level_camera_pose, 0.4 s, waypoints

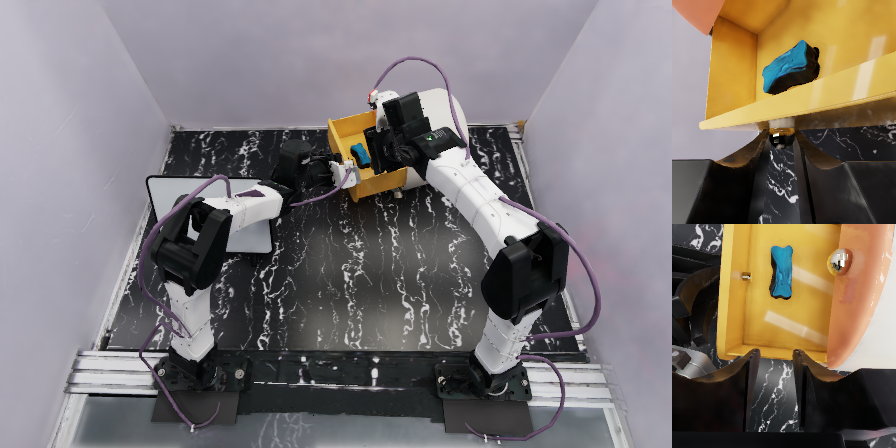R 93 648 547, -27 69 67, 92 -1 39, 33. L -12 733 613, 71 34 62, 19 76 -63, 23. Camera 865, -2 87 50, 100 2 0
R523662387473569567592499539033 L497683403571534562519576437023

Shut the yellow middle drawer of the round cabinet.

R526656371471563572592500538034 L498683404570534563519576438011
